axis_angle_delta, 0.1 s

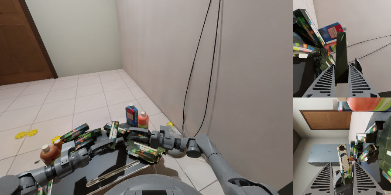R 497 112 170, 26 97 0, 0 0 -100, 64. L 444 229 156, 63 -76 -14, -15 -30 94, 39. Base. Camera 37 27 713, 84 0 -54, 0 -100 0

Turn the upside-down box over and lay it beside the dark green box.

right rotation: 0.92 -0.34 -0.22 0.1; gripper: 6.5
left position: 1.0 -1.4 0.5; rotation: -0.81 0.31 0.50 9.9; gripper: 3.6
base: 0.0 0.0 0.0
